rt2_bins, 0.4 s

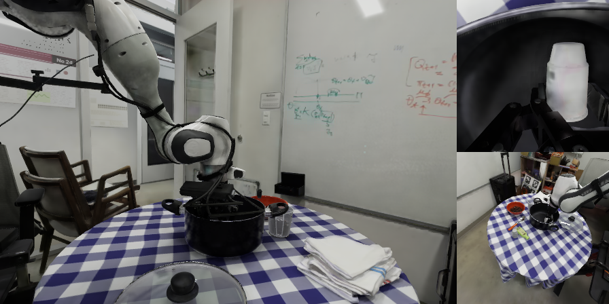R 645 16 30, 1 -1 -100, -68 73 -2, 43. Camera 360 -541 338, 50 86 -10, 87 -50 3

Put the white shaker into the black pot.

0 128 128 128 128 128 127 83
